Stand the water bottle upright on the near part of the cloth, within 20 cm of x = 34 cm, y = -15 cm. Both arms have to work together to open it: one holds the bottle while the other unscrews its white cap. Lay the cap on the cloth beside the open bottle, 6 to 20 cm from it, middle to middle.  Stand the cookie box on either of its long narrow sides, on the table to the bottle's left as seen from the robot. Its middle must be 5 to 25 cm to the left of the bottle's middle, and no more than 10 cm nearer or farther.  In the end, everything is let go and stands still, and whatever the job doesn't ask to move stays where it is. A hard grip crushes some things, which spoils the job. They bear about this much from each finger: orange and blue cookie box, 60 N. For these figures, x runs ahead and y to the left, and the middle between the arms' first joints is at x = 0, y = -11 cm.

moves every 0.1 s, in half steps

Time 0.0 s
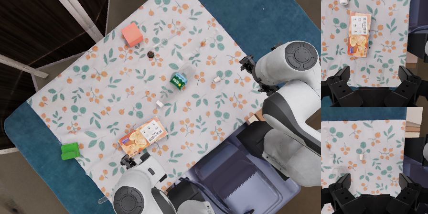C589 R579741276499600498563499422085e654656186 L483741200501600501564500423085e557657107

R482512501502498498500 L499512508502514498460
R466524501503496495500 L496524517501526496460
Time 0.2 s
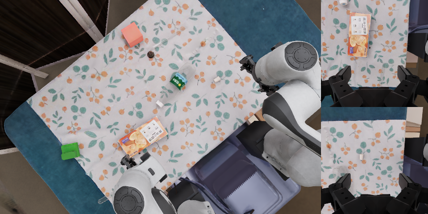C589 R579741276499600499563499422085e654656186 L482741200501600501562501422077e557657108

R436548501507494491500 L494546531503550493460
R411568500510494488500 L492566544505566489460
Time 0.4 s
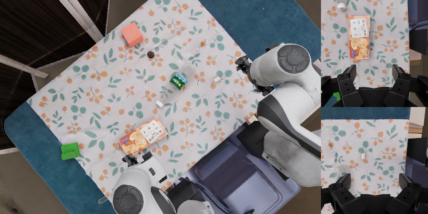C589 R575744276500600501564500423085e652655188 L482743202501600503552501415060e555656108

R397582500512492484500 L491582550502576486460
R391588503512492482500 L489588552500580484460
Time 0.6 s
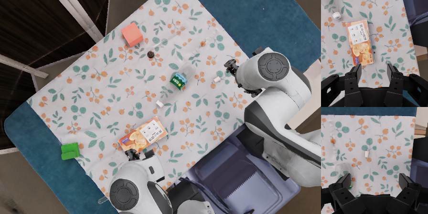C589 R567749276503600504566501425085e647653192 L482748205505600503535501406042e549654111

R392586507512492482500 L487588554500582484460
R391582511512492484500 L486584557498582484463
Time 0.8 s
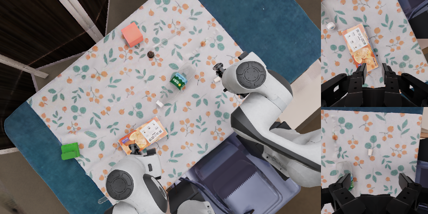C589 R560755275507599508568501427085e640650198 L481754208508600501514500401024e543651116

R389582514512492484500 L484580561498582484472
R387582514512492484500 L483580563498582484480
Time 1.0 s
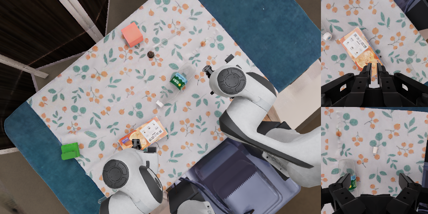C589 R552761276511599512570501429085e633649204 L481759212511599499493500400007e538650122

R385584512512494484500 L483582563496582484489
R384584510510494486500 L481582563494582485500
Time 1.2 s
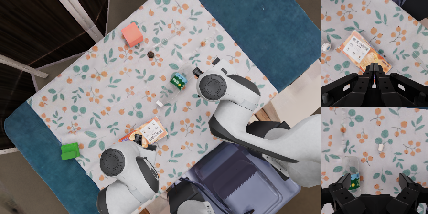C589 R545766276514598516572501430085e626649211 L480764215513599495473499404001e533649129

R382586511510494488500 L481586563492582485500
R383586513510494488500 L481588565492582485500
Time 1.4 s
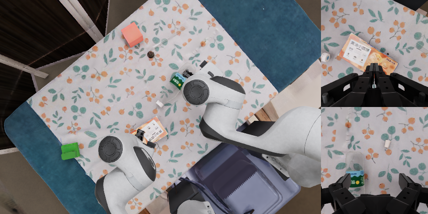C589 R537771277517597519573501432085e618650218 L479770219515598491453499412001e529649138

R380588511510494488500 L480598570490582485500
R380588509509494491500 L478604574490582485499
